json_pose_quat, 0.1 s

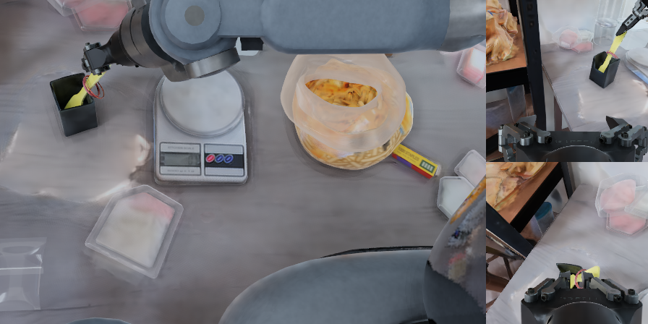R 476 234 150, 35 40 -85, 51 -84 -18, 16. L 300 446 108, 75 -32 -58, -38 -93 2, 103. Camera 6 195 853, 40 -22 -89, -8 -98 20
{"right": {"position": [0.476, 0.234, 0.150], "rotation": [0.155, -0.932, -0.236, -0.225], "gripper": 0.016}, "left": {"position": [0.300, 0.446, 0.108], "rotation": [0.098, 0.872, -0.165, 0.449], "gripper": 0.103}}

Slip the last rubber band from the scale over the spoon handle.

{"right": {"position": [0.459, 0.233, 0.190], "rotation": [0.155, -0.931, -0.239, -0.228], "gripper": 0.039}}
